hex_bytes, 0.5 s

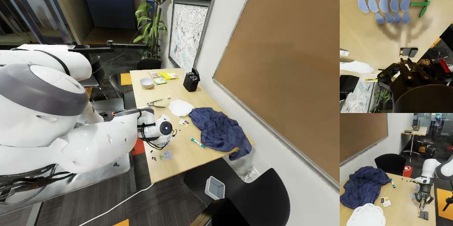R -49 692 485, -21 80 57, -94 -1 -34, 21. Camera 754, 7 73 68, 99 -10 0

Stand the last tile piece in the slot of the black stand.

8677FC87E8077CA7FCFFE
